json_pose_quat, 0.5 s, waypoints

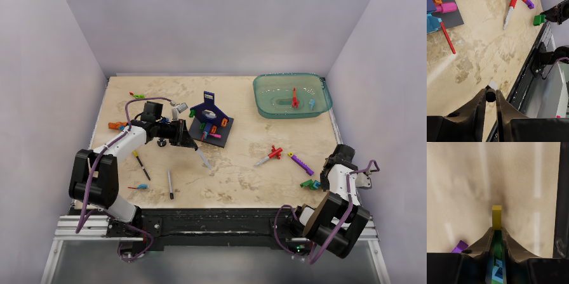R 154 -441 38, 2 -47 -88, -99 11 -8, 10. L 286 86 139, 12 -87 -47, -46 -47 75, 13. Camera -155 12 954, 48 0 -87, 0 -100 0
{"right": {"position": [0.154, -0.441, 0.038], "rotation": [0.154, 0.640, -0.729, 0.189], "gripper": 0.010}, "left": {"position": [0.286, 0.086, 0.139], "rotation": [0.485, 0.839, -0.175, 0.175], "gripper": 0.013}}

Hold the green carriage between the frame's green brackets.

{"right": {"position": [0.154, -0.441, 0.042], "rotation": [0.157, 0.638, -0.731, 0.183], "gripper": 0.000}, "left": {"rotation": [0.484, 0.839, -0.175, 0.176], "gripper": 0.000}}
